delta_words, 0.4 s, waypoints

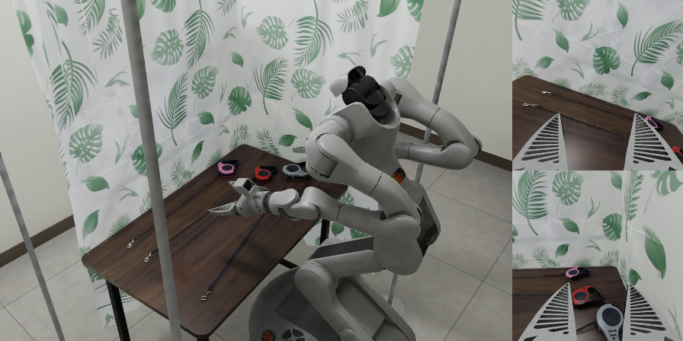R 194 1080 1769, -73 34 59, 63 1 78, 95. L -120 1065 1388, -69 39 61, 50 -35 79, 119. Camera 1283, 0 56 83, 100 0 0

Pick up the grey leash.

R right 17 down 46 near 17 cw 2 tipright 1 close 22 L right 7 down 12 away 52 tipaway 1 cw 6 tipright 4
